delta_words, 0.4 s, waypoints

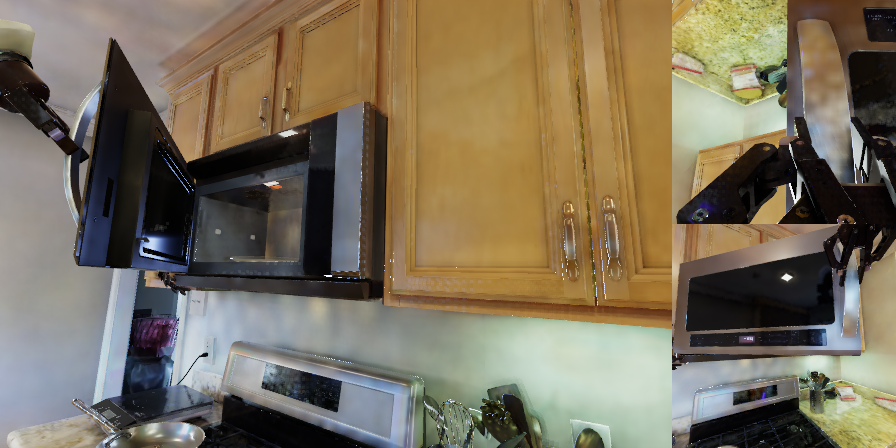R -449 -201 556, 69 71 16, -22 1 97, 33. Camera 524, -1 -17 99, 100 -4 0

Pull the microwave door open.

R left 2 up 1 tipaway 0 close 33
